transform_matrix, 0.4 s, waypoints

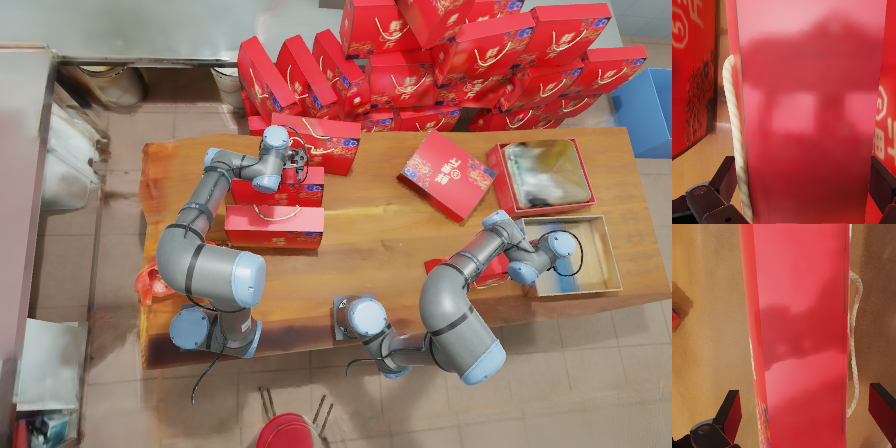R 165 -805 292, 0 0 -100, -99 -13 0, 88. L 535 1 233, 1 0 -100, -100 7 -1, 88. Camera 13 -13 1515, 24 -15 -96, -6 -99 13
right matrix: 0.127 -0.992 0.001 0.165 -0.992 -0.127 0.002 -0.805 -0.002 -0.001 -1.000 0.292; gripper: 0.088
left matrix: -0.074 -0.997 0.011 0.535 -0.997 0.074 -0.003 0.001 0.002 -0.011 -1.000 0.233; gripper: 0.088

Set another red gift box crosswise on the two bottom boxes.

right matrix: 0.127 -0.992 0.001 0.165 -0.992 -0.127 0.002 -0.805 -0.002 -0.001 -1.000 0.293
left matrix: -0.074 -0.997 0.012 0.540 -0.997 0.074 -0.003 -0.004 0.002 -0.012 -1.000 0.307
